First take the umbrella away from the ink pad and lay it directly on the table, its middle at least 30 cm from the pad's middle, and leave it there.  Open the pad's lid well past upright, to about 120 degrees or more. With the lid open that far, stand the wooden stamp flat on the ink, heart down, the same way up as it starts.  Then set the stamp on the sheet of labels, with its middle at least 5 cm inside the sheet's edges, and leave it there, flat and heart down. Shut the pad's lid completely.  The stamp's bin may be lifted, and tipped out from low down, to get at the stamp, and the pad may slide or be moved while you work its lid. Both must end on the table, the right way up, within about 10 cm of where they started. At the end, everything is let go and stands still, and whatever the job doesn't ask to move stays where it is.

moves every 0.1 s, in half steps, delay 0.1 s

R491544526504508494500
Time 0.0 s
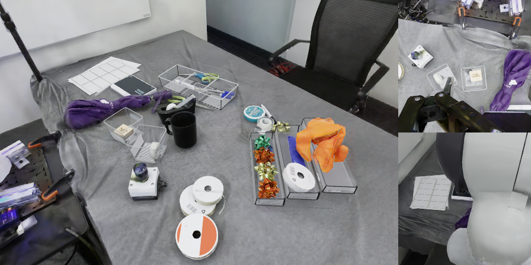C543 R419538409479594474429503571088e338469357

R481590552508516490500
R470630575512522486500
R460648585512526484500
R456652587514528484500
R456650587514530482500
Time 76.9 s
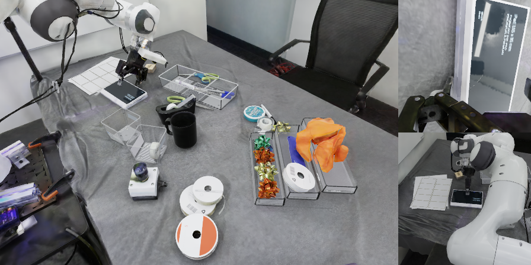C543 R410648483461580454449440439088e396540417

R479462474494502504500
R479456474492502506500
R477450473492504506500
R475446471492504508500
R473444469492504508500
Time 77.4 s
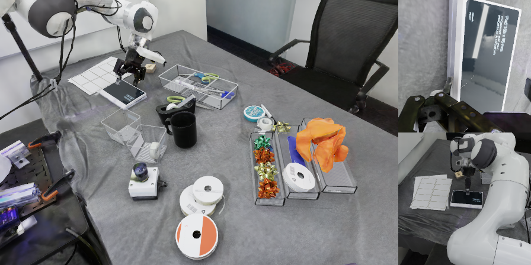C543 R409646482461579452450439439088e396537416

R479444476492506508500
R484444484492506508500
R498452504494506506500
R508460518496508506500
R509470526498508504500
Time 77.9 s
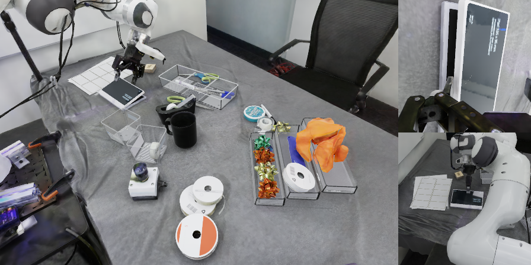C543 R410640480461578451451437440088e396535416

R503492524498506506500
R496512516498504506500
R492522510498504506500
R492516504498504506500
R492512500498504506500
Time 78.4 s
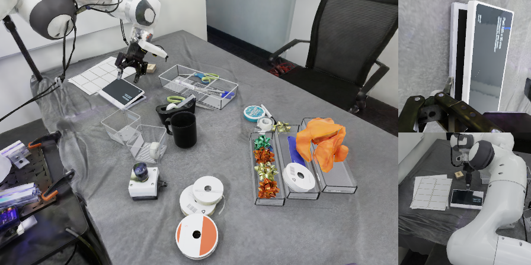C543 R412641484461578451449437441088e395539418

R494508500498502506500
R494508500498502506500
R492510500
R492510498
R492506498
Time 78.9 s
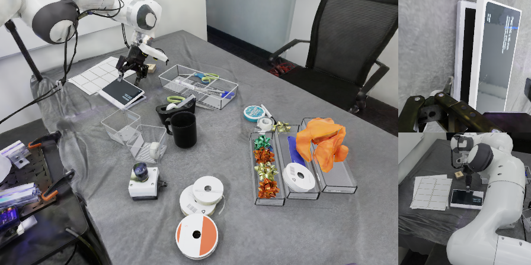C543 R412644484460578451450437441088e395542419

R494500500
R494496500
R496494502
R496492500
R494492500
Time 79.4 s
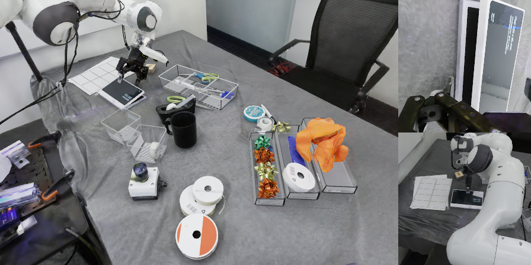C543 R411646483460577451450437441088e395543419

R494494500
R492494498
R494496500
R494496500
hold
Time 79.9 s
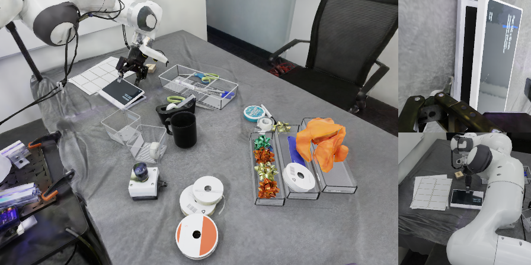C543 R411645483459577451450436442088e394544419

hold
hold
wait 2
R492498490500506500500
R484498480500510498500
R477496469500510498500
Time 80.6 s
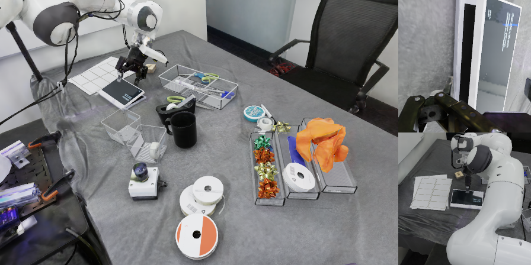C543 R410645483457576451451435442088e395543419

R473490461500508498500
R471472461500506496500
R471456463500504496500
R469446465500504496500
R469442465502504496500
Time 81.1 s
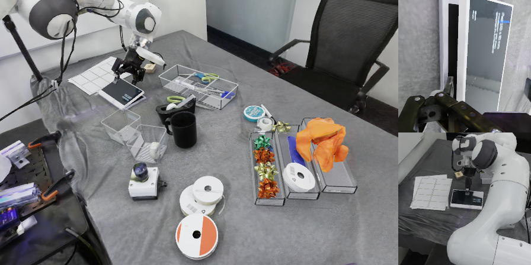C543 R407643479455575452450434444088e397537415

R469444463502504494500
R467446461502502494500
R465448459500502494500
R463450457
R463452457500504494500
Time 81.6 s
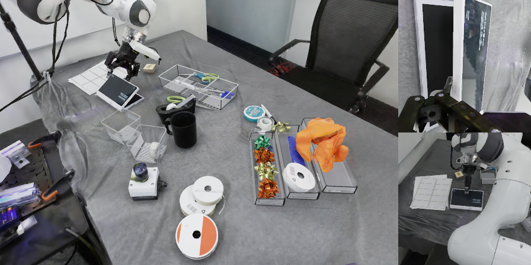C543 R403635476455575452450434444088e398526411

R461454455502504494500
R461456453502504494500
R461456451502502494500
R479474468492492486491
R496492486483480476491
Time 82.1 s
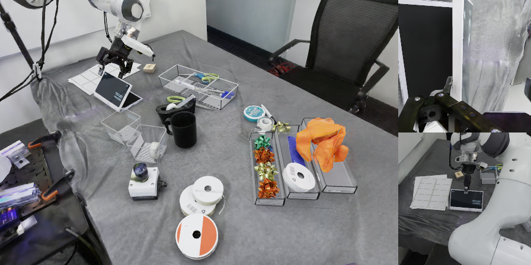C543 R399628471455575452450434444088e397518407

R502500494484482478493
R512510504481476474492
R522512512479476474492
R530516515479476474491
R526516515484484478500
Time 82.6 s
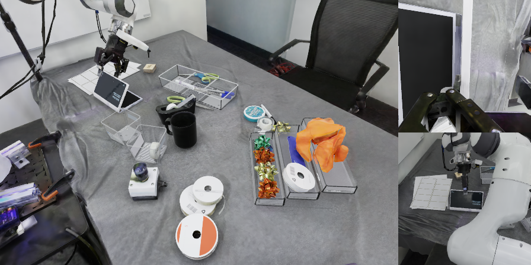C543 R398628470469574440450434444071e392518412

R524516515486486480491
R526514511488488482491
R528512511486486482491
R528514513486486482500
R526514515486484480500
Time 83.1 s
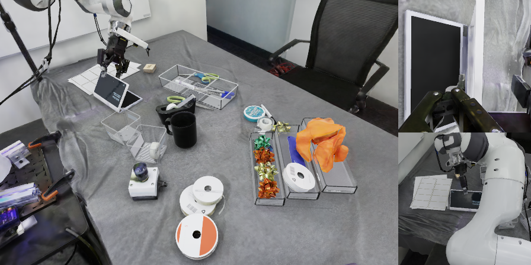C543 R401629472480571432450433445062e388524419

R522512512490486484500
R518510510494490488500
R518506506498494492500
R518502502498496492500
R518502498498496494500
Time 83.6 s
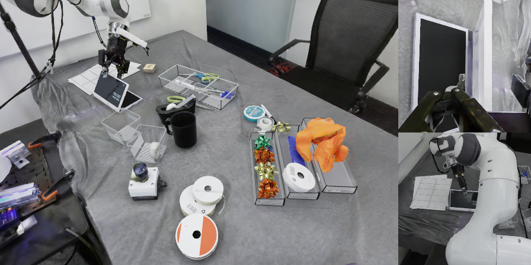C543 R402631474487568428449433446062e385528423

R516502498498496494500
R510502500500496494500
R504502500
hold
R496500502
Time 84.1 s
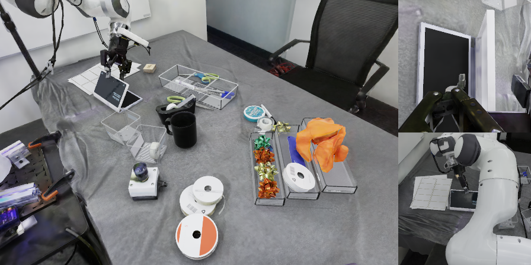C543 R404631474490568427449434445062e385529423

R496502500
hold
hold
hold
hold
hold
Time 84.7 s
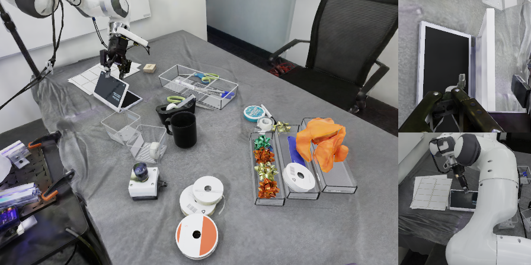C543 R404631474491568427449434445062e385529423

hold
hold
hold
hold
hold
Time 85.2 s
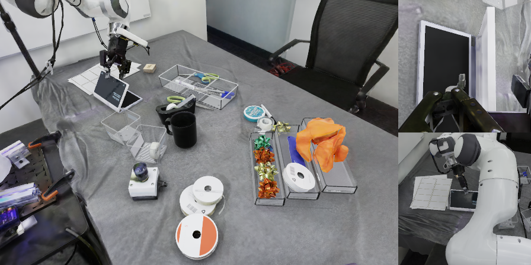C543 R404632474491568427448435445062e385529423

hold
hold
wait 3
R500498500
R498500500498498502500
R498502502498498502460
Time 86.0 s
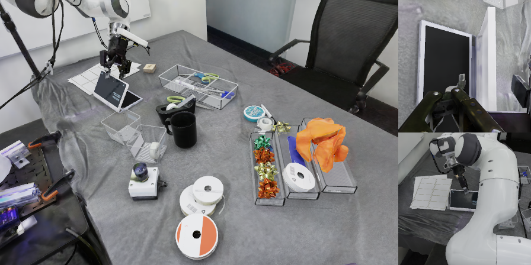C543 R404632474491569428448435445062e385529423

R498502500498498502460
R498502500498498502460
R498502500498498502460
R498502502498498502462
R500502502498498502472
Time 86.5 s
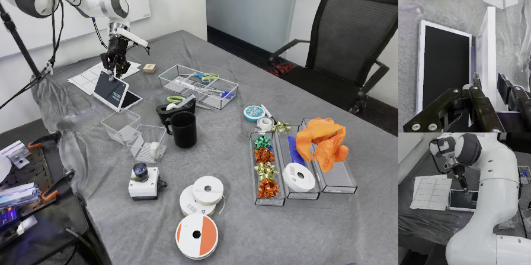C543 R404632474491568428448435445023e385529423

R500502502498498502483
R500502502498498502490
R500502502498498502490
R500502502498498502490
hold
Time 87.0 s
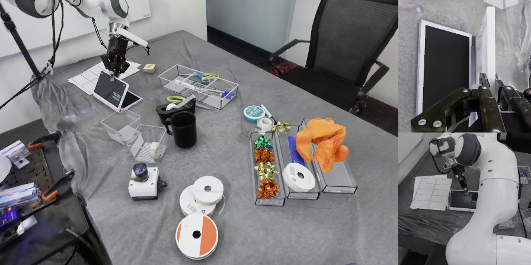C543 R403632474491568428449434444011e385529423

hold
hold
hold
R502492496508502492490
R500484490518502484490
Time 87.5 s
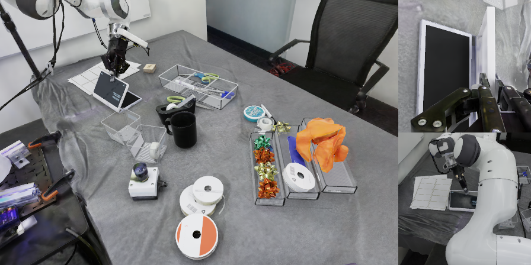C543 R403632474491568427450433445011e385529423

R500476486527502477490
R498468478533502471490
R497464468535502467490
R491464460533502467490
R487466450533502467490
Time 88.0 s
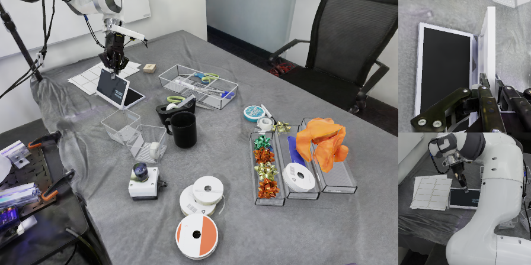C543 R405630476499578437443448436011e385517418

R483466446531502467490
R483468446531504467490
R481468446531504467490
R481470446533504467490
R479474448533504467490
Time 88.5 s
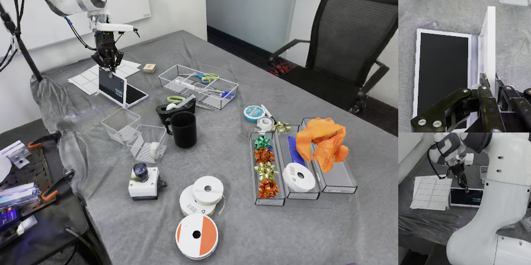C543 R404627474513587452436471429011e381501408

R479476448533504467490
R477478447533504469490
R477480449533504469490
R477484449533504469490
R479486452535506469490
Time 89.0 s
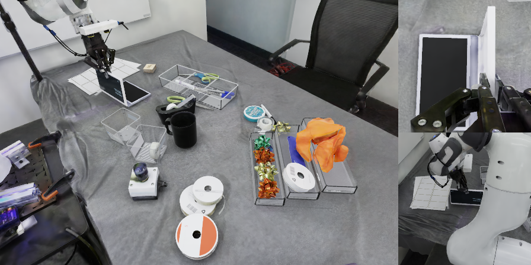C543 R401625471529590468433495426011e374489400

R479490452535506469490
R479492454535506471490
R477494455535506471490
R475496459535506471490
R473498463535504473490
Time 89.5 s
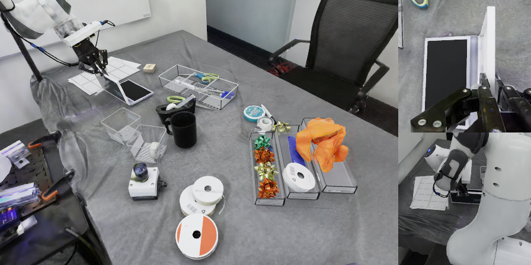C543 R400626468545588485434521428011e367483396

R471502465535504473490
R471504465535504475490
R471508465535506475490
R471512467535506477490
R475514467533506477490
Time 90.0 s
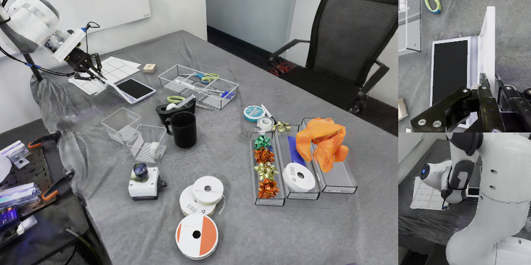C543 R397628467560580501440546434011e363482396

R479516468528506479490
R479518470522506482490
R483518472518504488490
R485520472512504494490
R489522472510504498490
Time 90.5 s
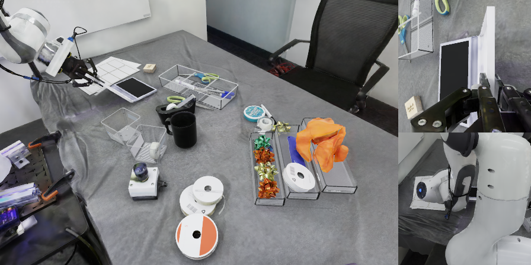C543 R395630467570571511447562442011e362483399

R491522472506504498490
R491522472506504500490
R489516474
R489512474
R489510476
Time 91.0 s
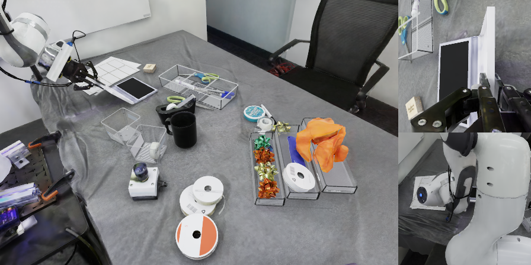C543 R395633466571569512448564444011e363485401

R489510476
R489508476
R489508476
R490506480
R492504482
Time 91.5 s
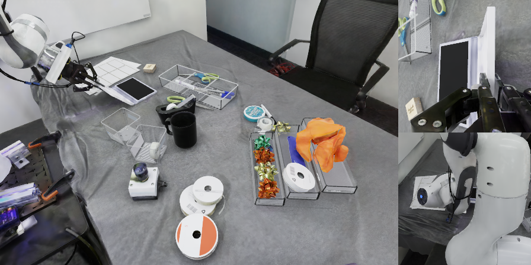C543 R394634465571569513447565445011e363485401

R494502486
R496500490
R498496496
R500496498
R500496500
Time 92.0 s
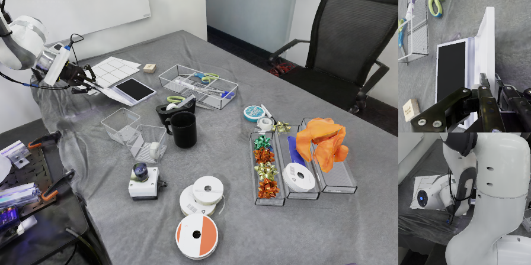C543 R394634463571569512446565445011e363485401

R500496502
R500496502
R500496504
R500496504
R500496504
R502496504
R502496502
hold
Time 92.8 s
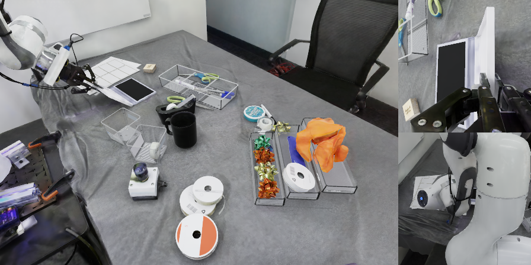C543 R393634463571570513446564445011e362485401

hold
hold
hold
R502500500498500500530
R502500500498500500530
R502500500498500500529
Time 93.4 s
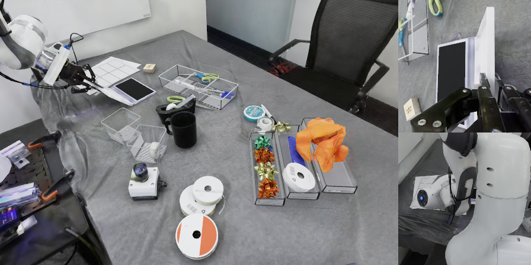C543 R393634463571570513446565446016e362484400

R500502498498500500519
R500504498498500500509
R498506498
R498506498
R498506500
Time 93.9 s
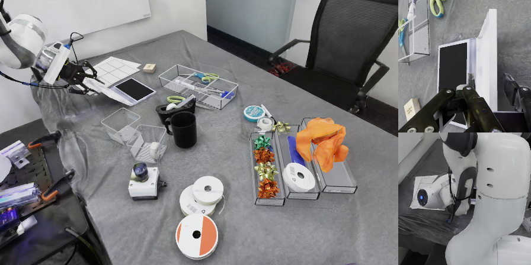C543 R394633463571570513447564445041e362484400

R498506500
R498504500
R498504500
R498504500
R484474484498500502500
R469440469496500504500
R478418494500510514509
R498398522505520524509
R533404565511532532520
R556420597515540540512
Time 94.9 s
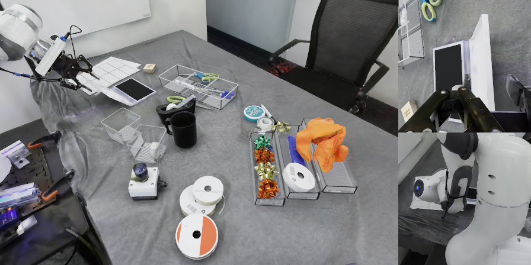C543 R390626462565576505436557449050e358480394

R569442622517544544522
R573462634517546546512
R575484644517546548521
R575502654517546550512
R578528664515544548514
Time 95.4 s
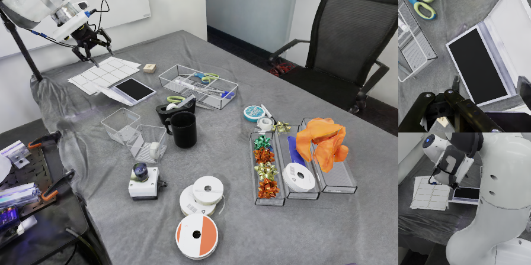C543 R402613482542591498411540477078e363481393

R584546668511544546506
R584568668507540542505
R584582670507536538500
R584592670505534534500
R580592666505532532500
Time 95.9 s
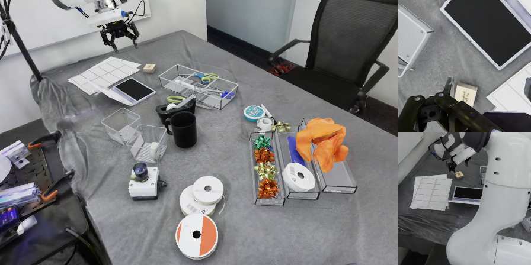C543 R416618509516599499401516504088e380499406

R559574627501522524500
R552576609504518516500
R548578591502516512500
R533560563500510506500
R521542542498506502500
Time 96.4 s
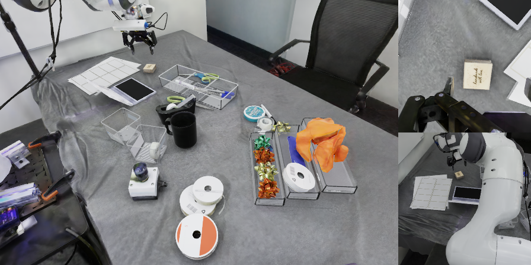C543 R425632528500600501402500517088e388526420

R511522524
R510506514
R508498508
R508498502
R504500502
